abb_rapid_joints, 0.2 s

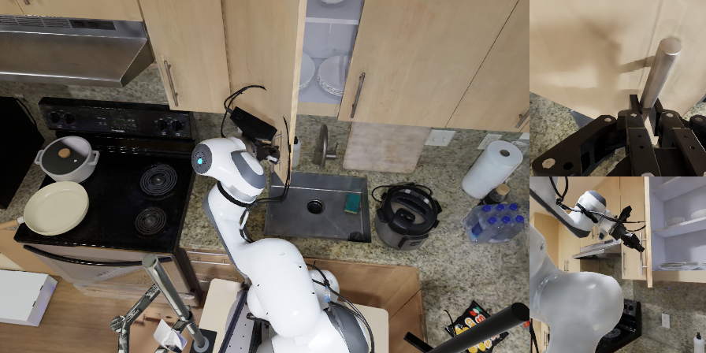R joints 20 -51 15 -145 -37 118 -107, 383 123 758, 69 -38 -62, -47 -88 3, 13. Camera -340 19 1637, 57 10 -82, 18 -98 0
MoveAbsJ [20.5,-51.2,15.2,-145.4,-37.1,118.3,-107.1], vmax, fine, tool0;
g_MoveTo 13.1;

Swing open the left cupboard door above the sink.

MoveAbsJ [20.5,-48.2,24.4,-140.4,-32.7,111.7,-100.2], vmax, fine, tool0;
g_MoveTo 0.0;
